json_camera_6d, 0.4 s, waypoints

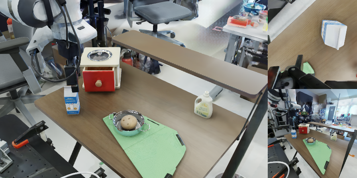R -183 -16 807, 0 82 58, -12 -57 81, 88. Camera 568, 0 -82 -57
{"arm": {"position": [-0.183, -0.016, 0.807], "rotation": [-0.993, 0.070, -0.099, -0.122, -0.575, 0.809], "gripper": 0.088}}

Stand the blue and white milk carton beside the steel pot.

{"arm": {"position": [-0.212, -0.017, 0.822], "rotation": [-0.994, 0.063, -0.090, -0.110, -0.563, 0.819], "gripper": 0.089}}
